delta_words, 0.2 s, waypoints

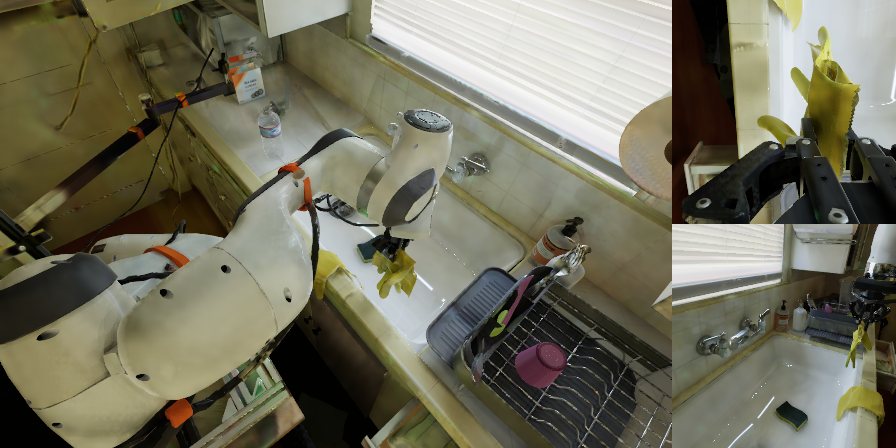R 130 637 414, 0 100 0, 79 0 61, 21. Camera 1006, 0 79 61, 100 0 0

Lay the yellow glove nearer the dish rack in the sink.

R right 20 down 30 away 20 tipaway 0 close 21
